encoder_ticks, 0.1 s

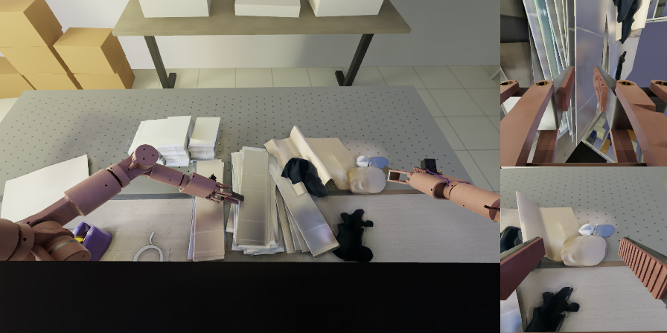R joints -123 86 132 -139 43 68 -6, 447 -446 209, 73 3 -69, 1 -100 -3, 81. L joints -106 -102 108 -63 -56 57 -9, 415 42 64, -3 -81 -59, -1 -59 81, 23. Torso joints 298. Base. Head 0 57. Camera 63 0 807, 55 0 -84, 0 -100 0
647,3026,3547,461,2537,2825,1975,81,847,887,3274,1329,1406,2694,1950,23,298,0,0,2048,2048,2698

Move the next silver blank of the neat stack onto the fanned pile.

647,3026,3547,461,2537,2825,1975,81,864,895,3305,1259,1476,2713,1863,25,298,0,0,2048,2048,2698
